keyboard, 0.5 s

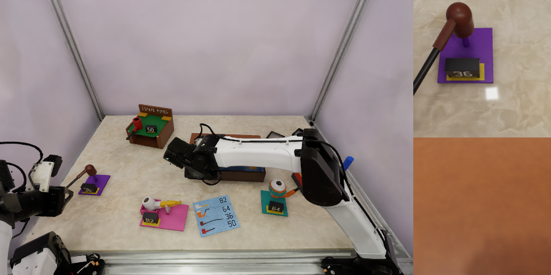R -11 547 476, 3 75 66, 100 0 -4, 22. L -395 494 329, 2 71 70, 100 2 -5, 27. Camera 638, 1 65 76, 100 -1 0

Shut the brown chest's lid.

R> d1 f20 s2 k3 x2 L> w1
